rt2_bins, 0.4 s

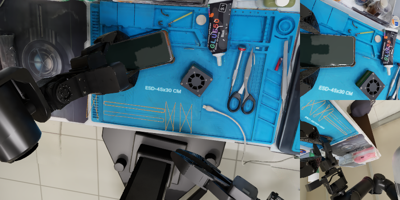R 236 -93 163, 24 91 -34, 26 28 93, 27. L 390 63 18, 20 -38 -90, -91 -42 -3, 74. Camera 537 -91 702, -34 13 -93, 16 -97 -19

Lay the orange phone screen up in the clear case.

0 128 128 128 128 128 128 178 127 127 127 128 128 128 94
